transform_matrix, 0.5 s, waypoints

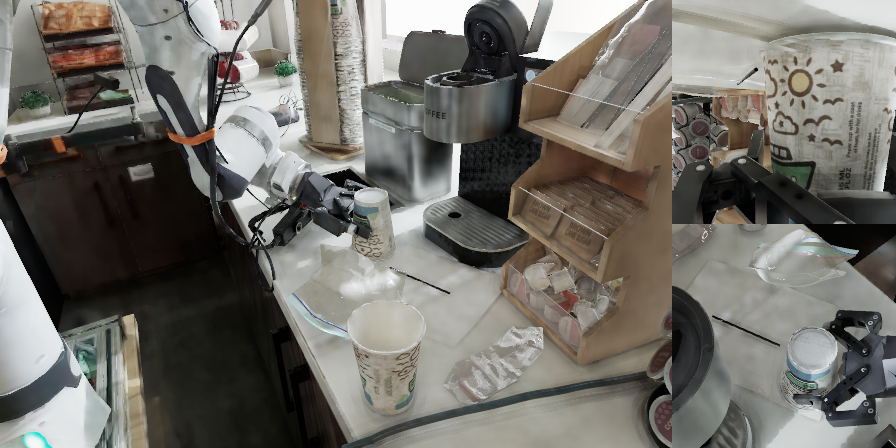R 566 80 60, 60 -73 -33, 77 63 -1, 88. Camera 228 -547 463, 32 81 -49, 90 -42 -9
matrix: -0.212 0.773 0.597 0.566 0.248 0.634 -0.733 0.080 -0.945 -0.007 -0.326 0.060; gripper: 0.088

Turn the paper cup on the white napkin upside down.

matrix: -0.212 0.768 0.604 0.536 0.250 0.640 -0.727 0.115 -0.945 -0.004 -0.328 0.081
